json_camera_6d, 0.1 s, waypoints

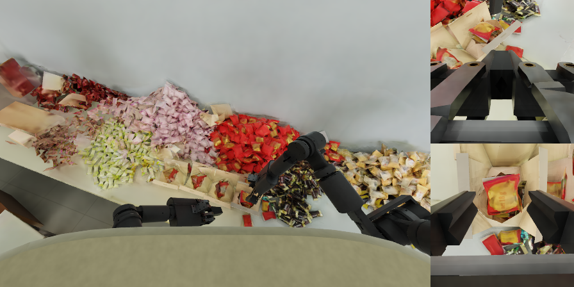R 149 208 791, -24 56 80, 34 -72 61, 54. L 9 259 710, 72 22 66, 33 73 -60, 0. Base. Camera 865, 1 -64 -77
{"right": {"position": [0.149, 0.208, 0.791], "rotation": [-0.910, -0.415, 0.010, 0.335, -0.721, 0.606], "gripper": 0.054}, "left": {"position": [0.009, 0.259, 0.710], "rotation": [0.611, -0.648, -0.454, 0.330, 0.731, -0.597], "gripper": 0.000}, "base": [0.000, 0.000, 0.000]}

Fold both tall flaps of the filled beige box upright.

{"right": {"position": [0.149, 0.206, 0.789], "rotation": [-0.907, -0.421, 0.016, 0.343, -0.718, 0.605], "gripper": 0.054}, "left": {"position": [0.008, 0.258, 0.710], "rotation": [0.607, -0.648, -0.460, 0.328, 0.732, -0.597], "gripper": 0.000}, "base": [0.000, 0.000, 0.000]}
